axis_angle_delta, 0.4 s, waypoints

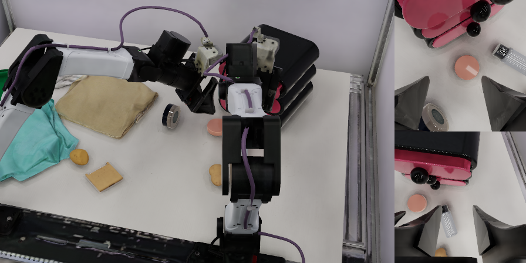R 361 -293 185, 82 -25 -52, -27 -96 4, 50. L 421 -148 98, 46 -66 -60, -81 -59 2, 79. Camera -659 -363 1048, 70 15 -70, 21 -98 0

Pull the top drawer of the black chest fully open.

right position: 0.1 0.8 -0.2; rotation: 0.70 -0.26 0.67 2.5; gripper: 5.0
left position: 0.0 -3.3 -3.6; rotation: -0.37 -0.42 -0.83 5.7; gripper: 7.8
